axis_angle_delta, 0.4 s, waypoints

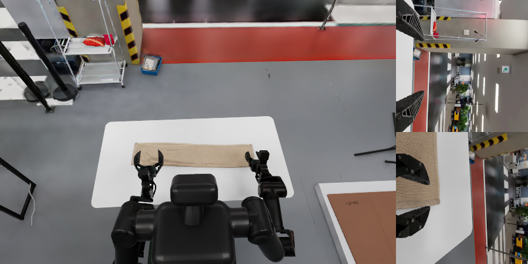R 503 -379 78, 87 0 -49, -2 -100 -4, 47. L 465 229 227, 100 3 7, 3 -100 4, 95. Camera -180 4 1374, 54 -3 -84, -3 -100 2

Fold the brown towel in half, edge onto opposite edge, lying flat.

right position: 1.2 -2.0 -4.9; rotation: -0.24 0.96 -0.16 9.6; gripper: 4.5
